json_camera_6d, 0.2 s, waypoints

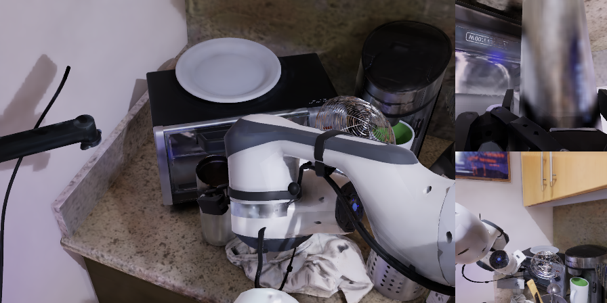R -15 58 1012, -52 -4 85, -77 46 -45, 83. Camera 915, -1 -70 -71
{"arm": {"position": [-0.015, 0.058, 1.012], "rotation": [0.368, 0.889, 0.273, -0.768, 0.456, -0.449], "gripper": 0.083}}

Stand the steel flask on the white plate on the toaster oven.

{"arm": {"position": [-0.012, 0.049, 1.012], "rotation": [0.372, 0.886, 0.278, -0.767, 0.462, -0.445], "gripper": 0.043}}
